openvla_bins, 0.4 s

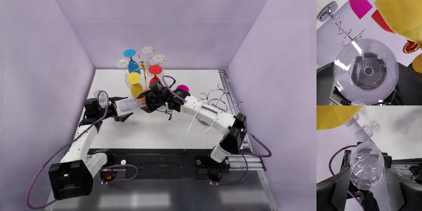R -91 -17 710, -56 -3 83, 33 91 25, 56. L -172 3 745, 75 -33 58, -26 -95 -20, 91. Camera 858, 0 -51 -86

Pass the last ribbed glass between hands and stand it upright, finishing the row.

128 128 128 128 128 128 126 128 128 128 128 128 128 254
